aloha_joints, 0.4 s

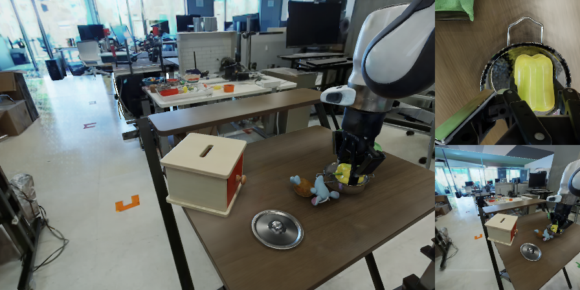R joints -4 45 4 -112 -6 156 -72, 587 11 31, -2 1 -100, -97 24 2, 40. Camera 264 457 356, 84 -30 -46, -35 -94 -2
[-0.074, 0.790, 0.075, -1.963, -0.101, 2.728, -1.257, 0.45]

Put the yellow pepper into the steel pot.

[-0.060, 0.828, 0.063, -1.927, -0.110, 2.750, -1.244, 0.00]
